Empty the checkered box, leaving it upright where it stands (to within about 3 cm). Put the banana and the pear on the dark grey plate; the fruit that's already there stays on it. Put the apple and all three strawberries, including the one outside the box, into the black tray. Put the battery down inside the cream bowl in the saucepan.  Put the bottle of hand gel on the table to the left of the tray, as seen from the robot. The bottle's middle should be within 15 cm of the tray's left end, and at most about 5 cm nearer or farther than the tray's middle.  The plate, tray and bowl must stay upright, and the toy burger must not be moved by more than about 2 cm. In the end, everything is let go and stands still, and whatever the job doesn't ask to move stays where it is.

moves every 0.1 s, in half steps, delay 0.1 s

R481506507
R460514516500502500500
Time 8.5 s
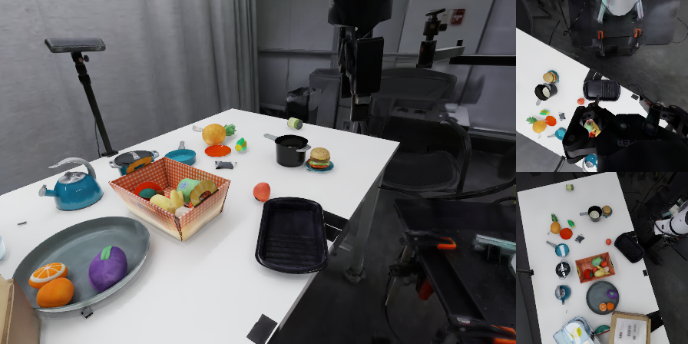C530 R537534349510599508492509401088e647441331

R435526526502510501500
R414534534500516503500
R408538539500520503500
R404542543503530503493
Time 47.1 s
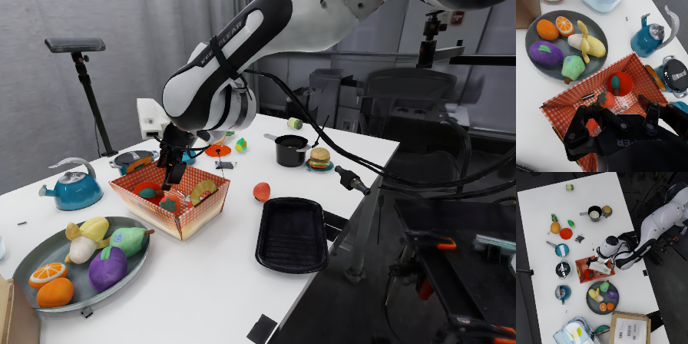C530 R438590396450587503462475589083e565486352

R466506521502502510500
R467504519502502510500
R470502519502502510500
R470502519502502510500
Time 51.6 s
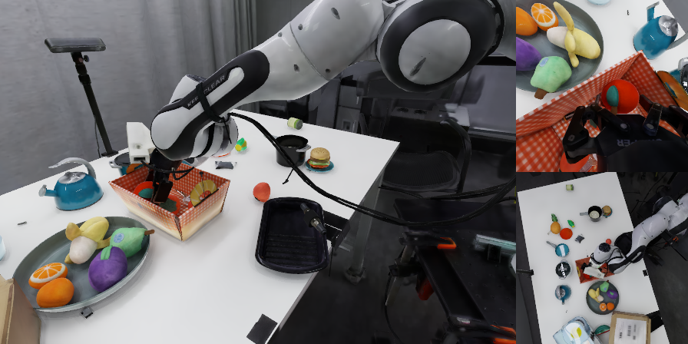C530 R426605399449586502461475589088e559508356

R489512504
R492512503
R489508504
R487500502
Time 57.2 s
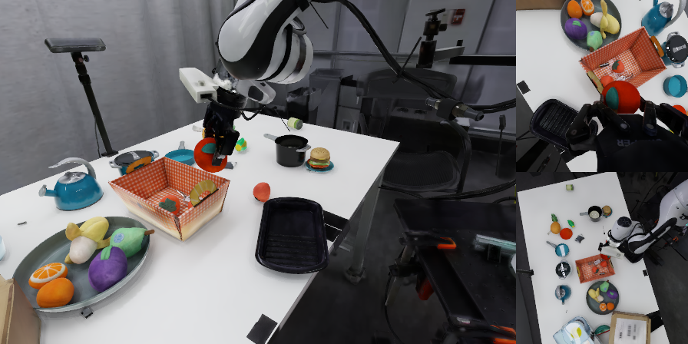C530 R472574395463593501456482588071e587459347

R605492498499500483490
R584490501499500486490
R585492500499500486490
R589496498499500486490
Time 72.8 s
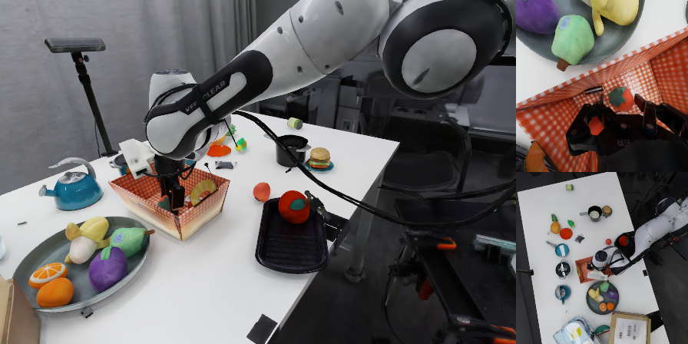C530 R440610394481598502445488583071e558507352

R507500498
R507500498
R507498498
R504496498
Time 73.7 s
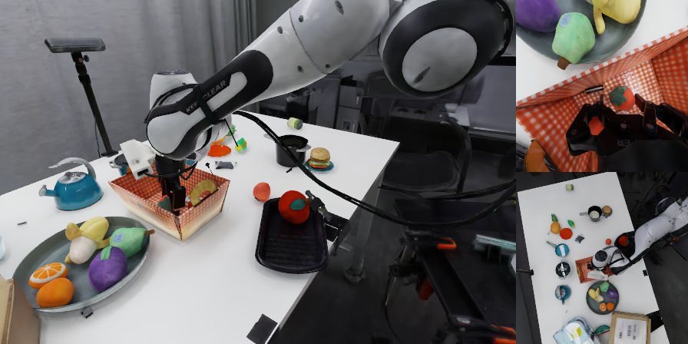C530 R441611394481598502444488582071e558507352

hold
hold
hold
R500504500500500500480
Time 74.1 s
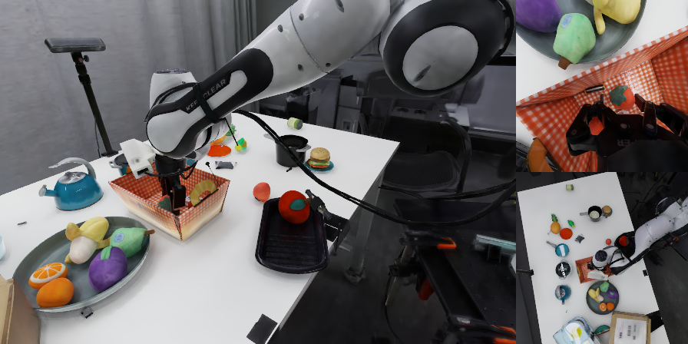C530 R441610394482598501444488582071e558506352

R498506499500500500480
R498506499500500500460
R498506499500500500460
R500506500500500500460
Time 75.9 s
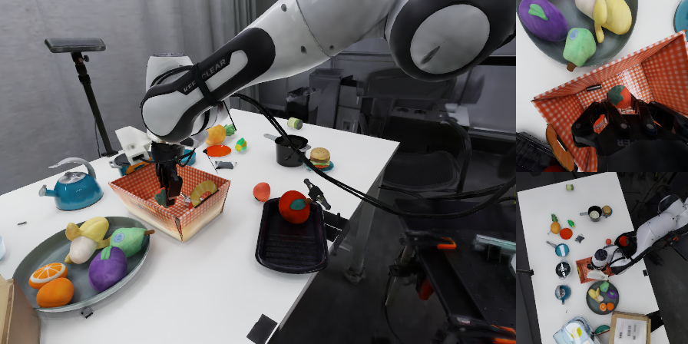C530 R441600393481598501444488582045e560500351

R549370495501504498490
R572380491503506497490
R595402485504508495490
R608414480504510495490
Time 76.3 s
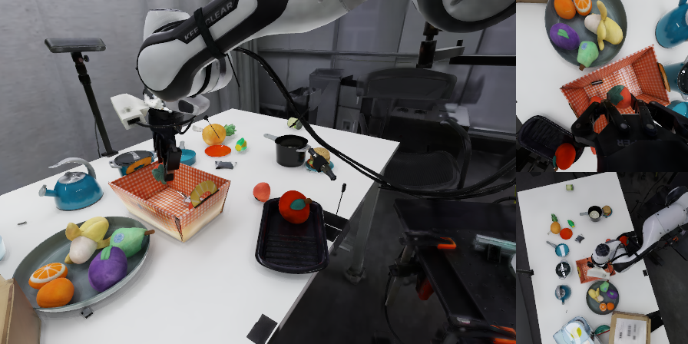C530 R444583392481598500445489583045e564487349

R615428475504514498490
R588448484506512500490
R590462485507512501490
R594474486507514501490
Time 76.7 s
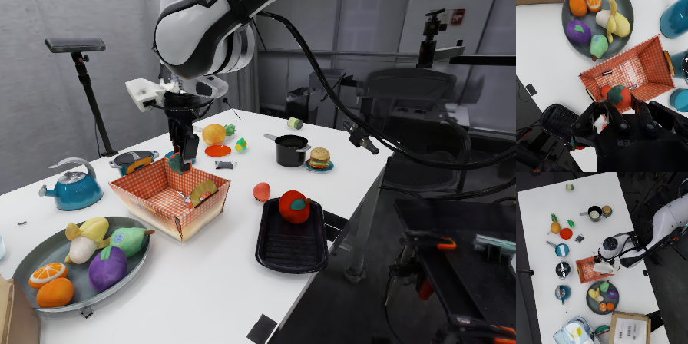C530 R457575388484599500448492585045e572473344

R601478485509516502490
R580476490509512502490
R581478486507512504490
R584480486507514504490
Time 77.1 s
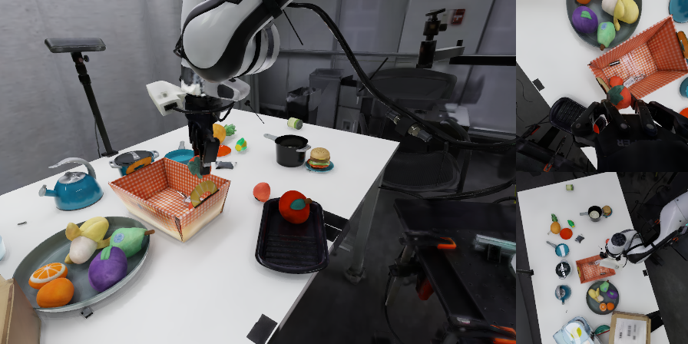C530 R469576385485599501452492588045e579465341

R593484485507516504490
R573482489509512505490
R574482488509512505490
R577482485509512505490
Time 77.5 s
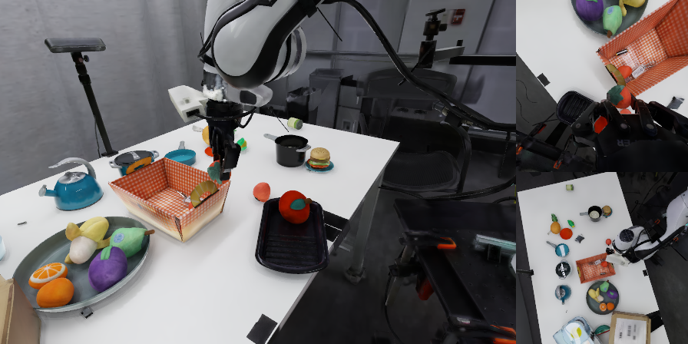C530 R480578382486599502457492590045e586458339

R587486483507514504490
R566482488506512505490
R567484487505512507490
R570488487506512508490
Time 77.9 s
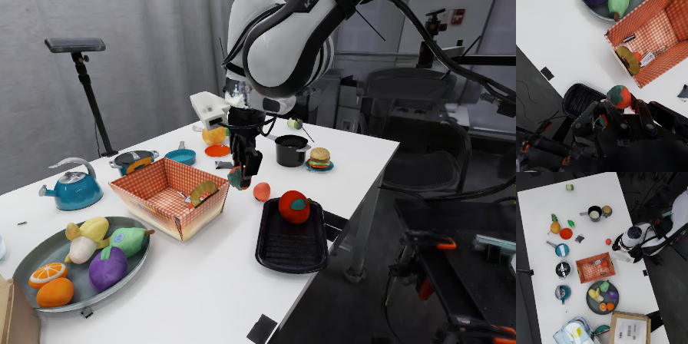C530 R492581379488599504462492592045e592454338

R578494483508514507490
R560488486508510507490
R560492483506510508490
R560498483506510508490
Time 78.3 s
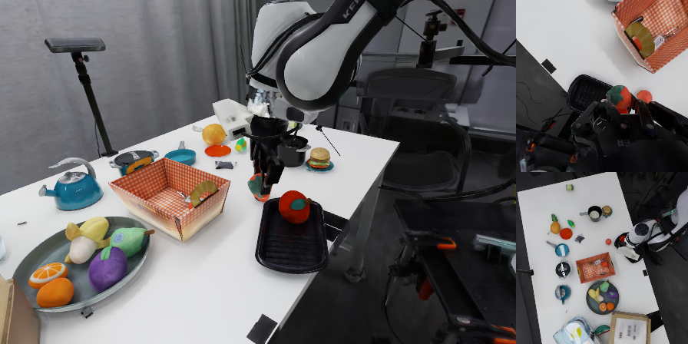C530 R503584377489599505467491594045e598450338

R568508483505512507490
R549500487505510507490
R544508486503510508490
R542516486505508510490
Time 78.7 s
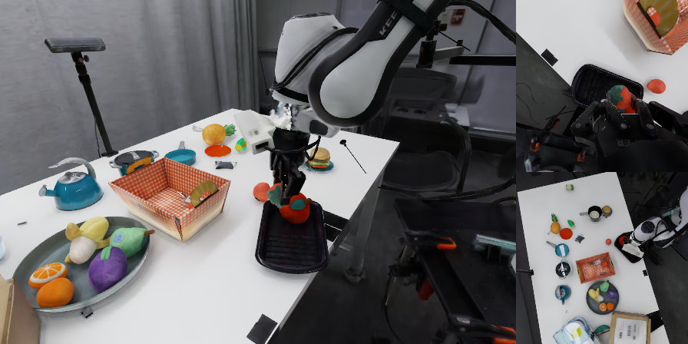C530 R514589374490599506471491595045e602448338

R547528485505508510490
R533518489506506508490
R525528490505504510490
R514532491505502510490
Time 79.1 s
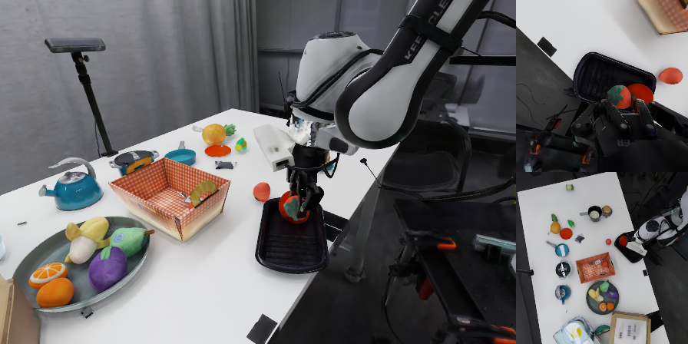C530 R523595371490599507475491596045e602448337

R509540492503502508490
R500534494503502508490
R492532501503500508490
R483528507503500508490
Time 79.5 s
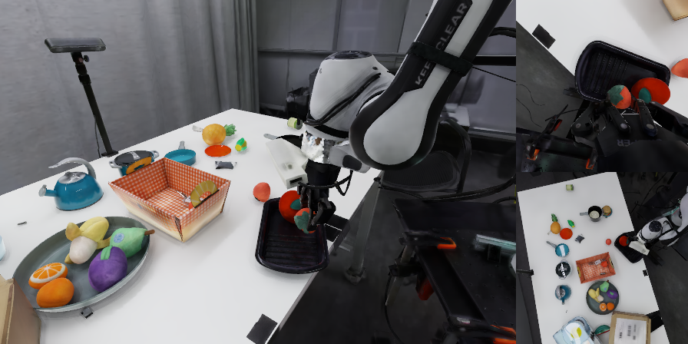C530 R528602368490599507476490597045e599450337

R479524509503500508490
R478518510503498508490
R477512509503498508490
R474508509503498508490
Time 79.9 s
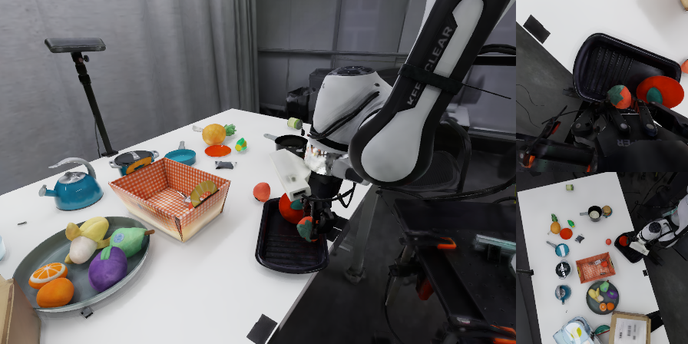C530 R530607368490599508477490597045e595452337

R472506508503498508490
R472508508503498508490
R472508508502498510490
R471504509502498510490
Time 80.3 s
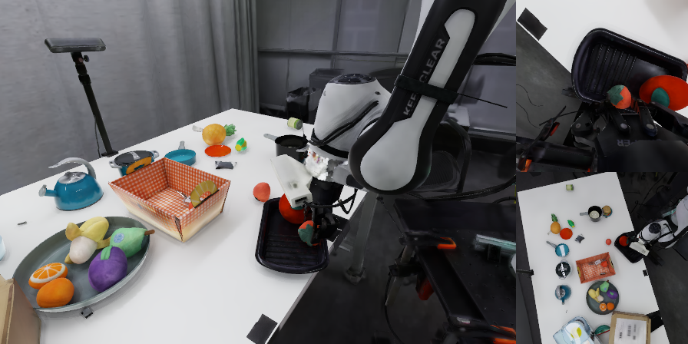C530 R530610368490599508476490597045e593453337

R471498509502500507490
R471494509502500507490
R469492508502500507490
R469492508502500507490
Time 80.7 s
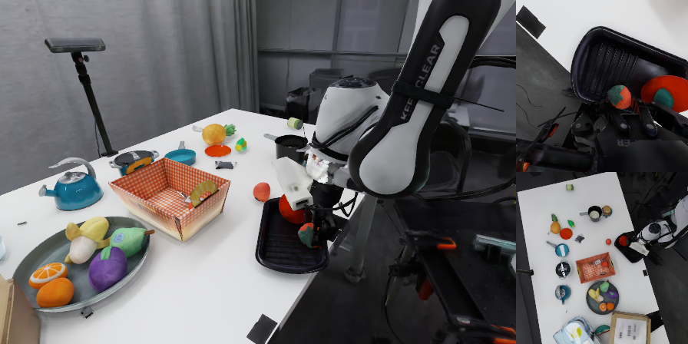C530 R530611368490599508476490597045e592454338

R469492508502498507518
R472492508502500507518
R478494507502500504518
R488498505500500503510
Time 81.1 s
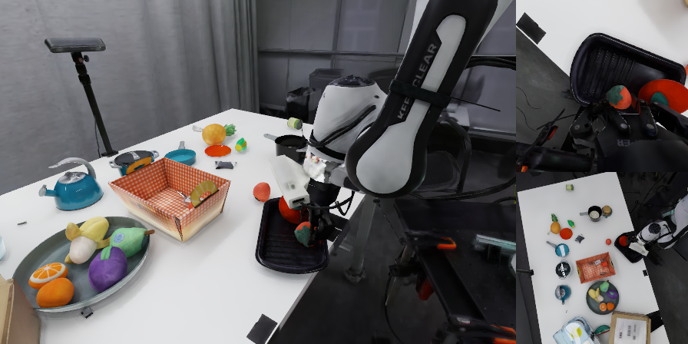C530 R528610368488599509476489597057e591454338

R496500502
hold
hold
hold
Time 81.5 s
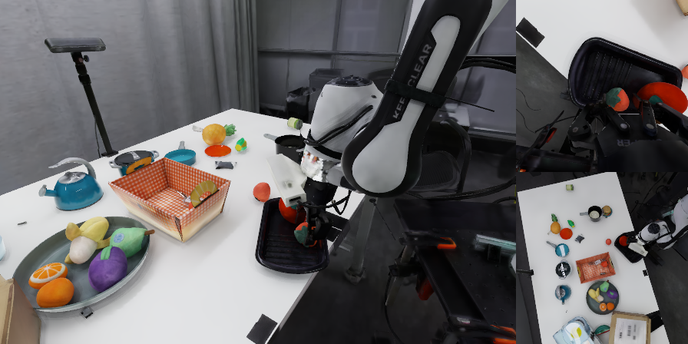C530 R526610369487599509477488597062e591455339

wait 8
R505474497
R507448495
R482416503500490500500
R458392506498482499500
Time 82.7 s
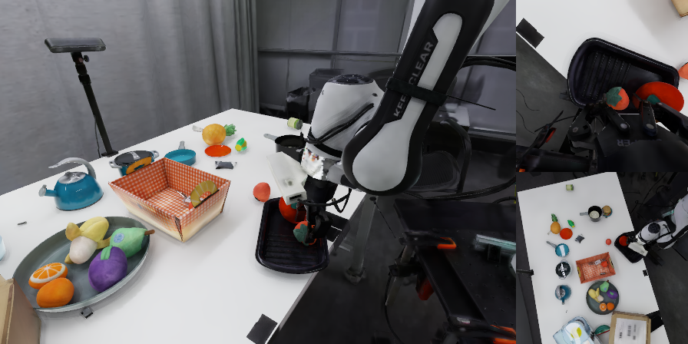C530 R526608370486599510476487596062e592454338

R441394507495468496500
R432406515494458495500
R436428519495450493500
R441446525495446493500
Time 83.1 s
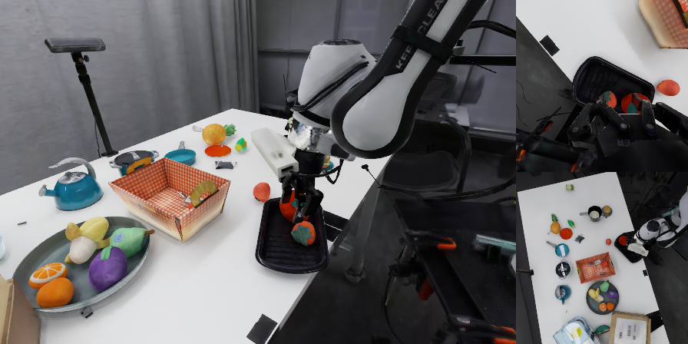C530 R517595371484598506461488591062e600449338

R445458524495446493500
R443462520494446492500
R439464518494446492505
R436468519494444492505
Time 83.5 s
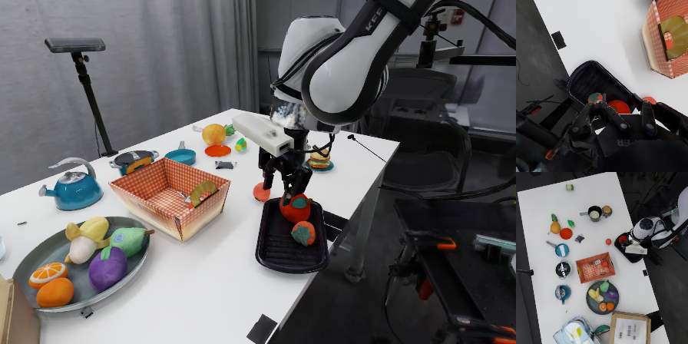C530 R509588375484599501438489578063e601449340

R435472520494444492505
R433476522494444492500
R433478522494446492500
R432478523494446492500
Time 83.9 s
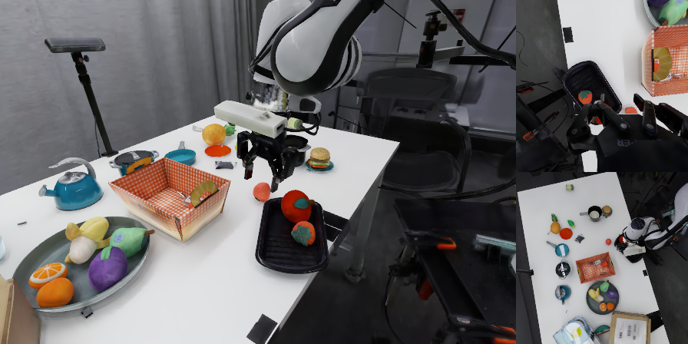C530 R500582377486599495418491557069e598451342

R432478523494446492500
R432478523494444492500
R431478525494444492500
R431476525494446492500
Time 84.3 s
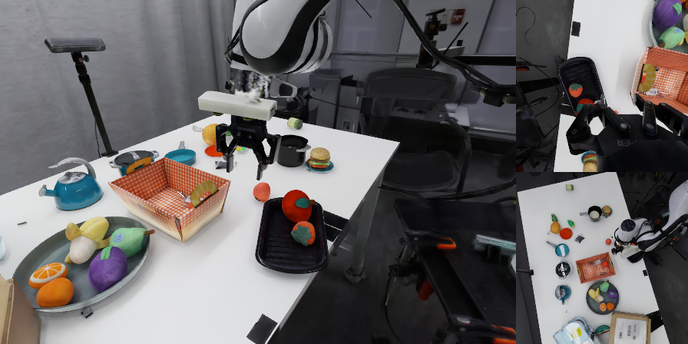C530 R491577380489599490406493532069e593454345

R431478525494446492505
R431478527494446492505
R433482529497444492500
R431484530497444492500
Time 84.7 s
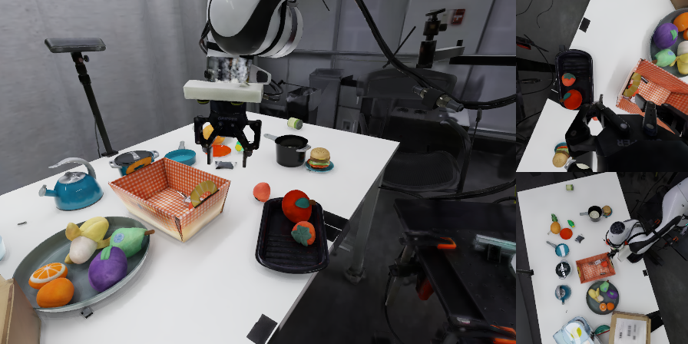C530 R482573382493599484400494505074e587459348

R431486533498444490500
R432490536499444489500
R428496540502444489500
R422502544502444489500
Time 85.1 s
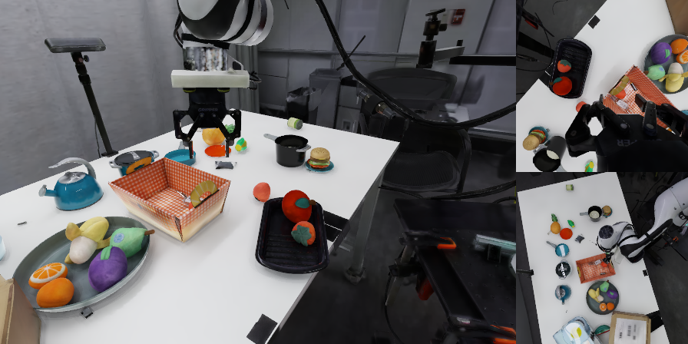C530 R472569384498598480403493477074e579467352

R424532542504452490500
R428558540504458490500
R439572537505468491500
R461586527505478491500
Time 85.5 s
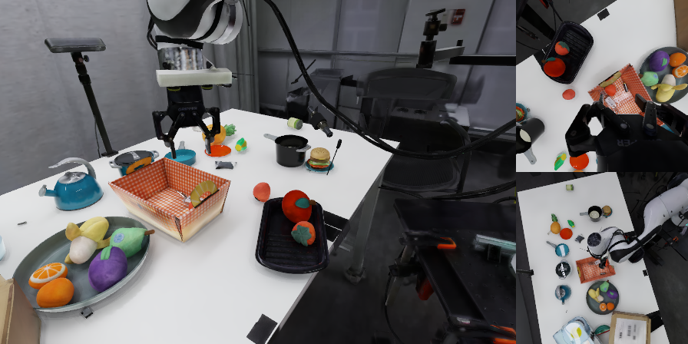C530 R462571387503598478411493455074e570482357

R480584520508488491500
R495574514508494491500
R504560511508496491500
R504546511508498494500
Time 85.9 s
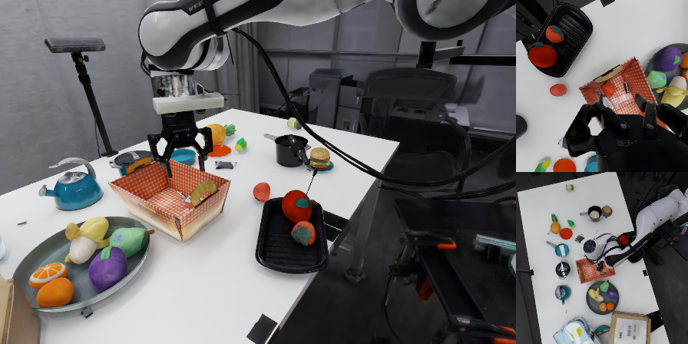C530 R458583388506597478414494449074e564494359

R502530513510498495500
R501526514510500495500
R504524514510500495500
R504526514510500495500
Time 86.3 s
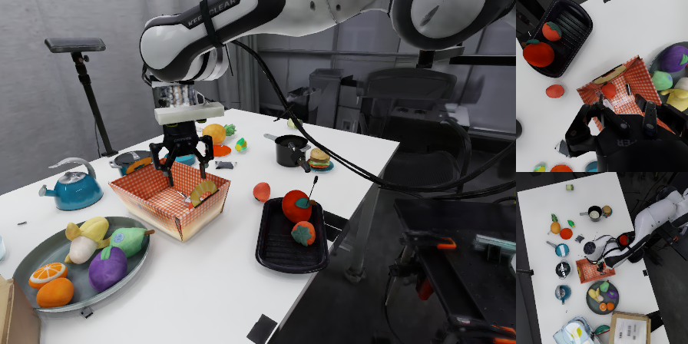C530 R458588387507597477414494449074e563497360

R502528513510500495500
R504530511510500495500
R504530511510500495500
R504528511510500495500
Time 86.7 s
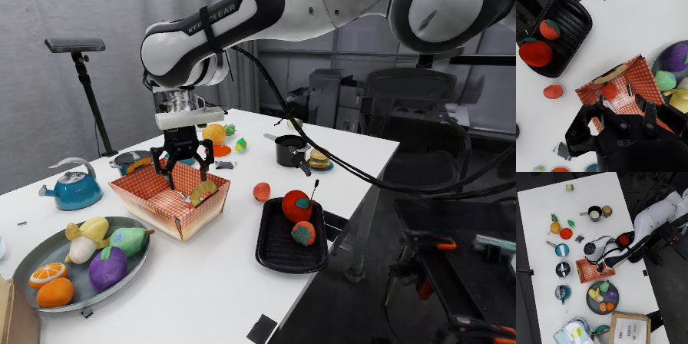C530 R458590387507597477414494449074e563498360

R505520512510500495500
R505514512510498495500
R505510512510498495500
R505508512510498495500
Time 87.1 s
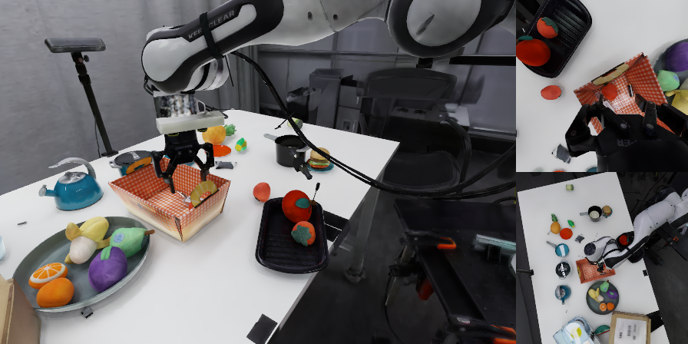C530 R458592387507597477414494449074e562499360

R505508512510500495500
R502508510508500497500
R500506506507502498500
R499504502
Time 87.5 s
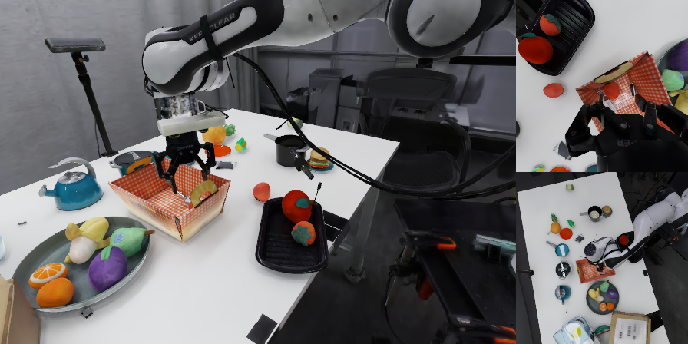C530 R459593389508598480415497447074e562499360

hold
hold
hold
hold
